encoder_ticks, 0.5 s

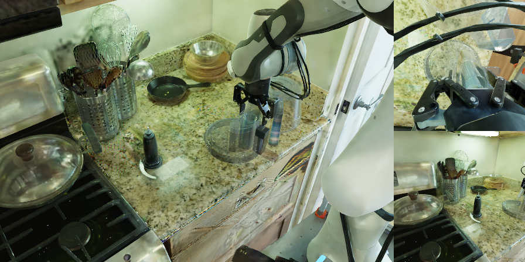R joints -5 -4 -10 -148 -1 144 -116, 422 -110 113, -1 0 -100, -98 -21 1, 80. Camera -137 531 797, 60 -45 -66, -60 -80 0
1993,2001,1936,360,2041,3686,724,80

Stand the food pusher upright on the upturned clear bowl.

1992,2022,1936,362,2052,3713,701,88
